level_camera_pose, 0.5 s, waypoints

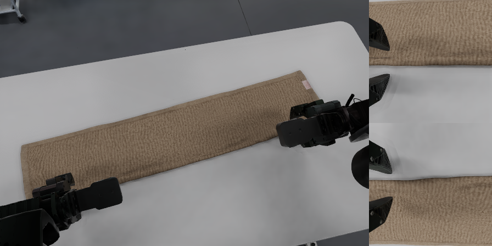R 282 723 360, -11 92 37, -26 -39 88, 41. L -253 723 188, -11 92 37, 26 39 -89, 41. Camera 744, 0 89 46, 100 0 0
R571681340489592537474461588041 L437681297489592537526539411041

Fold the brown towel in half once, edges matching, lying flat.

R571681340489592537474461588000 L436681297489592537526539411000
